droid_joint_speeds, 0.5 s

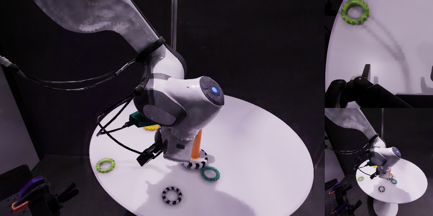R joints -23 24 -1 -122 36 124 38, 494 -107 80, -4 54 -84, 100 5 -1, 84. Camera 186 -479 525, 61 63 -48, 72 -70 0

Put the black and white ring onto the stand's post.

[-0.26, 0.21, -0.06, 0.25, 0.01, -0.37, -0.19, 0.00]
